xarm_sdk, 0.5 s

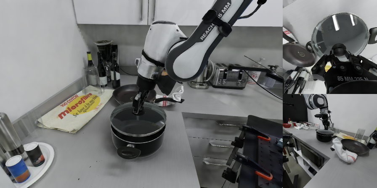R 588 151 174, 24 6 -97, -24 97 0, 47. Camera 277 540 497, 54 -71 -45, -79 -61 1
arm.set_servo_cartesian([587.5, 151.1, 174.1, 179.9, 14.6, -166.2])
arm.set_gripper_position(458)

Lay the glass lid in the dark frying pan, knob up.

arm.set_servo_cartesian([633.4, 79.2, 226.7, 180.0, 15.6, -171.8])
arm.set_gripper_position(74)
